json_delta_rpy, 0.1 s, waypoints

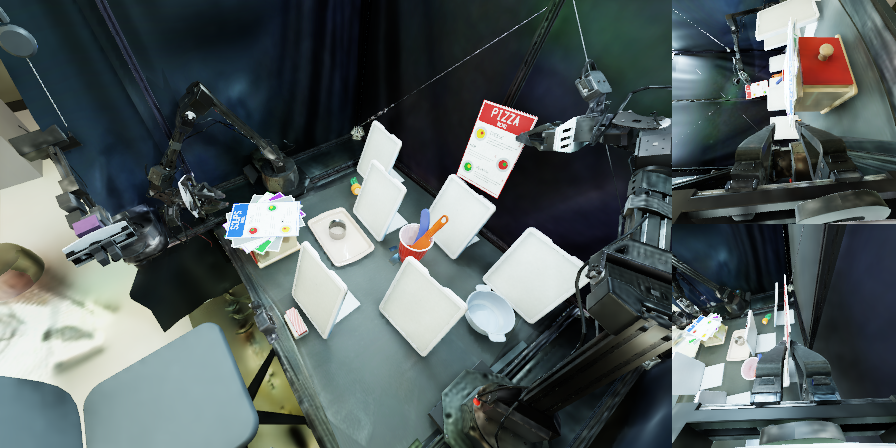R 373 -110 397, 2 88 -47, 98 -10 -15, 1. L -231 385 136, 67 -74 -1, -2 0 -100, 28. Camera -306 -332 772, 37 53 -77, 82 -58 0

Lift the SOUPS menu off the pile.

{"right": {"position": {"x": -2.8, "y": -1.0, "z": 2.2}, "rotation": {"roll": -0.2, "pitch": -1.1, "yaw": 0.1}, "grip": 0.00}, "left": {"position": {"x": 6.4, "y": -4.0, "z": -11.3}, "rotation": {"roll": -0.1, "pitch": -1.2, "yaw": 0.7}}}
